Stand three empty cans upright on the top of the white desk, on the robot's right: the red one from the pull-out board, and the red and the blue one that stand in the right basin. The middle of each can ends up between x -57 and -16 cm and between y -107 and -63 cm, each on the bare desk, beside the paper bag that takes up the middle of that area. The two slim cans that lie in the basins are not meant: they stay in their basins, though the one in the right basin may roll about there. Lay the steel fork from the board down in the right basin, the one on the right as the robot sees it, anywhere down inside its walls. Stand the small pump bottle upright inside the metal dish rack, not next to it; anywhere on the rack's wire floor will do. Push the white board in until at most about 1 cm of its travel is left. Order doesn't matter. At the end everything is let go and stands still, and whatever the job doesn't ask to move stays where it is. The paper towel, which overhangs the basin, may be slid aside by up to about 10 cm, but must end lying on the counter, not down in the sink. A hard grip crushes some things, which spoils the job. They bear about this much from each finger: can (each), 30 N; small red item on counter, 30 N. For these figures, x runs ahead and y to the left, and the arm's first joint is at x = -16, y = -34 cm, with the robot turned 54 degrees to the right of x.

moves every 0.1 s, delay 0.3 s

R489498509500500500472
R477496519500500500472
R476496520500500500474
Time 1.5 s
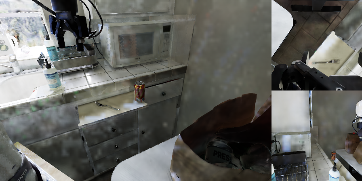C529 R444527367491599492412496547088e394461267

R470493526501502499484
R468491531502503499493
R464489536503504499500
R472491530503504499500
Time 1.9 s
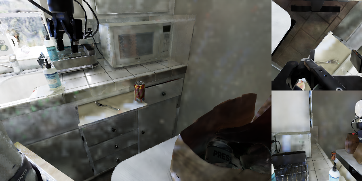C529 R439528370491599491411497546063e394461268

R471492530504506497500
R468492531506508496500
R462491533507510494500
R469492527506508495500
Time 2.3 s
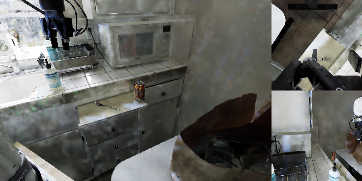C529 R430526377494599492412498548059e394460269

R467492526507508495500
R465492526508509495500
R460491528509511494500
R467492522507509495500
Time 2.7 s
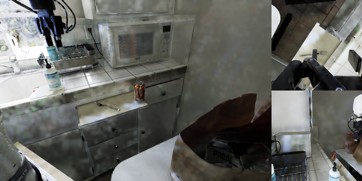C529 R421525384499600497416501554059e393460270

R465492521507509495500
R463492522508509495500
R459492525509510494500
R466492520507508496500
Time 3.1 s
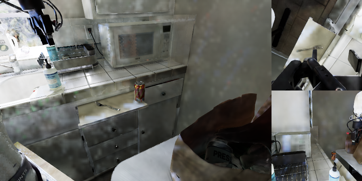C529 R411524391506600503420503560059e390461270

R465494521507509496500
R465495524507510495500
R461496528508510494500
R470496524506508495500
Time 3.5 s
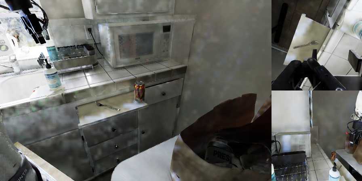C529 R400523396513599508426504567059e388461271

R471499526506509495500
R472500529506510494500
R468502533507510492500
R474501528505508494500
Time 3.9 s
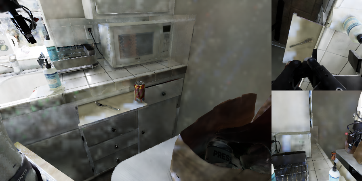C529 R389524401519597513431503573059e385462273

R474505529506508494500
R475509532506509494500
R472513536507510493500
R472519537507510493500
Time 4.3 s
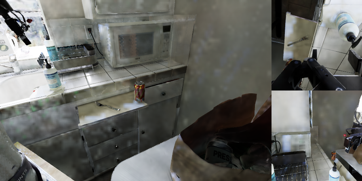C529 R379526407527595517438504578059e382461278

R474521537507510493500
R480517532506508495500
R488516527506507496500
R494514523505506498500
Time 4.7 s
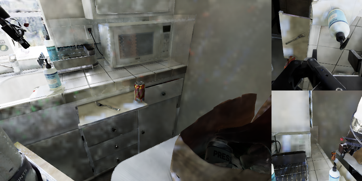C529 R372531414536591520446504584059e379460286

R498513520505506498500
R499510516504504498500
R500508514503503499500
R501506512
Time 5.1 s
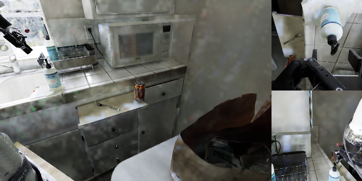C529 R368537420542588521451503587059e377460293

R502505511
R503505510
R503507509
R503509509
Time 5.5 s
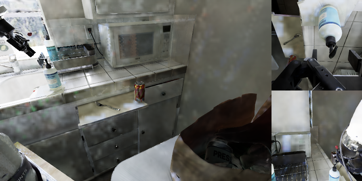C529 R369541422545587521455502589059e376461296

R503508508
R502506507
R501504506
R500502506
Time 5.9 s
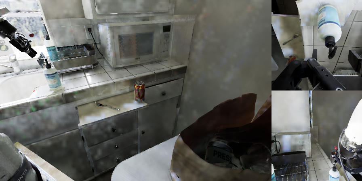C529 R370543423544587521455501589059e376461297

R500502506
R500502505
R500501503
hold
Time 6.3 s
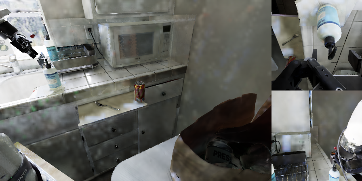C529 R370544424544587522455501589059e376461298

hold
hold
hold
hold
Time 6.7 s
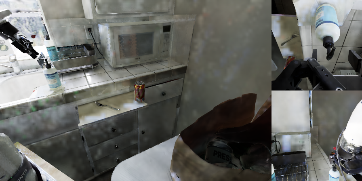C529 R370544425544587522455500589059e376461299

R504507502501500499500
R509515504
R515526506
R520534507
R521535507
R519533506
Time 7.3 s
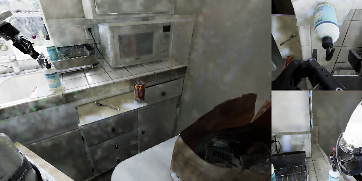C529 R371546426544587523455500589059e376461300

R515527505
R511522504
R507514502
R504509501
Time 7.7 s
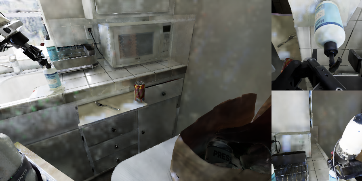C529 R377556428545586523455500589059e375461303

R503505500
R502503499
R502503499
R503503499
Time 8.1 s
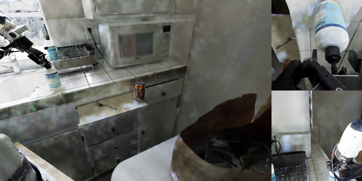C529 R379560429545586523455500589059e375462305

R503503499500501500460
R503502499500501500460
R502501500500500500460
R501501500500500500460
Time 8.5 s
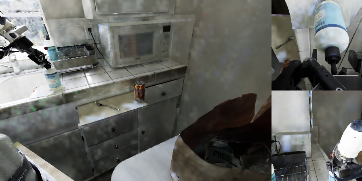C529 R379560429545586523455500589058e375462305

R500500500500500500462
R500501498499500500471
R500502498499501500472
R500502498499501500473
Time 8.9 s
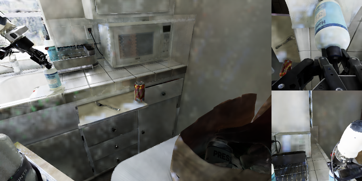C529 R379560429545586523455499589030e375462305

R500502498499501500473
R500502498
R500502498
R500502498
R500502498
R500492498
R500483498
R501475499499497500490
R502468499499494500490
R504458502499488500490
R508453504499484500490
R507463502499487500490
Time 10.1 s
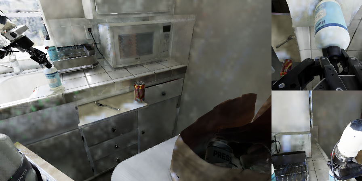C529 R380558430545586524455499589027e376461304

R504475501499491500490
R501485500500495499490
R499489500500496499490
R499489501500497499490
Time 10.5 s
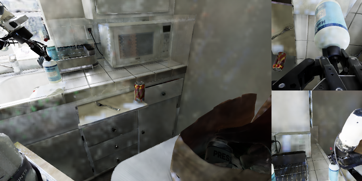C529 R382549431542587528446499584027e379460300

R499487502501497499490
R500488502
R500490502
R501493502
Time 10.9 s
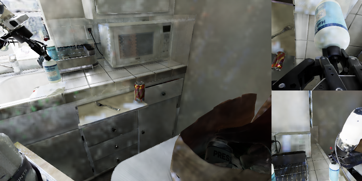C529 R382549430541587528444500583027e380459300

R501495502
R501496501
R501497501
R501498500
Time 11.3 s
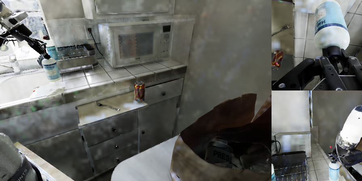C529 R381547430540587529442499582027e380459299

hold
hold
hold
hold
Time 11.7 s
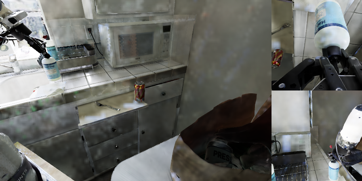C529 R381546431541586530442499582027e380459298

hold
R507487504499494500490
R512474508499487500490
R516462519499480500490
R516456528500476501490
R514459537500474502490
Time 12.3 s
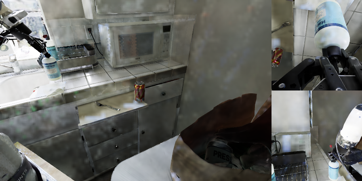C529 R382545431541586530441500581027e380459298

R512464543500473503490
R508471548499472504490
R506476553499471505490
R503482555499473505490
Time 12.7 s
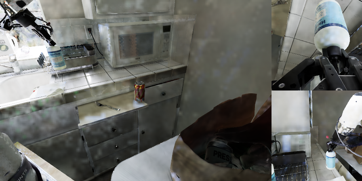C529 R389531437537585537426503567027e383458296

R500486555499474505490
R496492549499478505490
R493495550499479505490
R491496553499478504490
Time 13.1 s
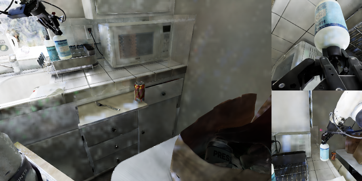C529 R395519451525585546410504543027e393455303

R490498549500481505490
R487501552499480505490
R485503554499479505490
R483504550499480505490
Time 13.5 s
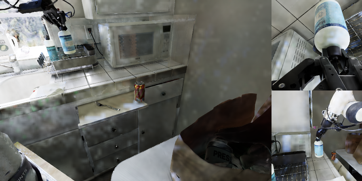C529 R397515463516586549403505524027e403455313

R482507552498480506490
R481510553498479505490
R481510549498481505490
R480515550498485505490
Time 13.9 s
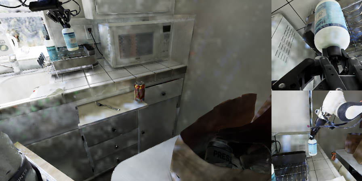C529 R397513475507586551400505505027e414458325

R480519552498488505490
R480521549498490504490
R479528548498493504490
R479535547499496504490
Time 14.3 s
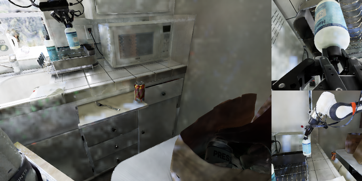C529 R395513486498586551401504490027e422463336

R481532537499497503490
R481539532499498503490
R481543528499499503490
R482545526499499503490
